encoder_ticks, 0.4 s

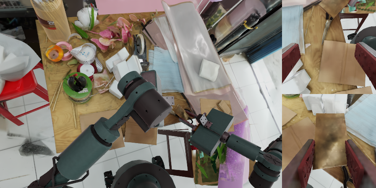R joints 141 -76 15 120 14 -83 -124, 419 -103 142, 65 42 -64, 54 -84 0, 29. L joints -145 -102 140 -72 -58 90 39, 474 0 184, -9 -52 -85, -98 21 -2, 59. Camera 407 221 721, 21 -28 -94, -24 -94 23
3651,1184,2216,3413,2209,1101,642,29,393,885,3644,1231,1390,3067,2489,59

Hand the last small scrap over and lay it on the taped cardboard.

3568,1269,2240,3438,2160,1163,646,18,393,883,3642,1233,1390,3068,2492,59
